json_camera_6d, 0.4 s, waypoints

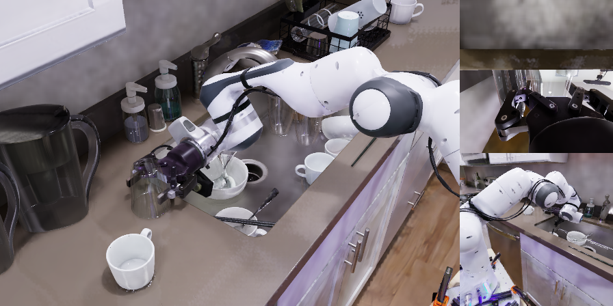R -190 84 1037, -59 50 -63, 80 37 -46, 87. Camera 768, 0 -78 -62
{"arm": {"position": [-0.190, 0.084, 1.037], "rotation": [-0.002, 0.783, 0.622, 0.804, 0.371, -0.464], "gripper": 0.087}}

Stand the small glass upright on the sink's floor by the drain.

{"arm": {"position": [-0.126, 0.053, 1.087], "rotation": [0.198, 0.671, 0.714, 0.805, 0.305, -0.509], "gripper": 0.088}}
